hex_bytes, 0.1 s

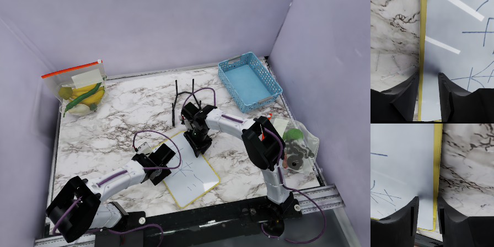R 50 954 373, -19 98 -10, 81 21 55, 29. L -106 952 268, -1 95 31, 78 -19 60, 32. Camera 971, -1 88 48, 100 1 0

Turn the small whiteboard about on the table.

8067B87F58427FD7FDB088128387EA7CB8137F3A6E
